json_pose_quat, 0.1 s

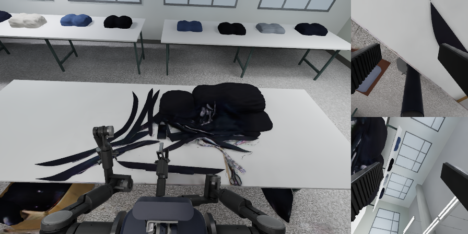R 486 33 335, 100 -2 4, -3 38 92, 75. L 452 415 146, -7 0 -100, 66 -75 -5, 74. Camera -53 -17 1211, 67 -1 -74, 1 -100 3
{"right": {"position": [0.486, 0.033, 0.335], "rotation": [0.602, 0.390, 0.574, 0.395], "gripper": 0.075}, "left": {"position": [0.452, 0.415, 0.146], "rotation": [0.013, -0.935, -0.353, 0.034], "gripper": 0.074}}

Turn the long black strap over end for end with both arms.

{"left": {"position": [0.461, 0.413, 0.140], "rotation": [0.012, -0.925, -0.378, 0.030]}}
